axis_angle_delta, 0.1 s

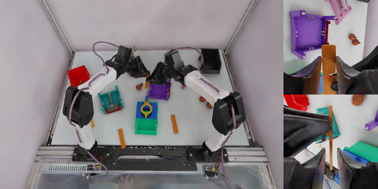R 356 -7 201, 41 64 -65, -8 -68 -73, 20. L 404 14 197, 46 -63 -62, -5 -72 70, 23. Camera -174 13 968, 50 3 -87, 1 -100 -3

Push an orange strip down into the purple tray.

right position: 0.0 0.0 0.0; gripper: 0.0
left position: 0.0 0.0 0.0; gripper: 0.0
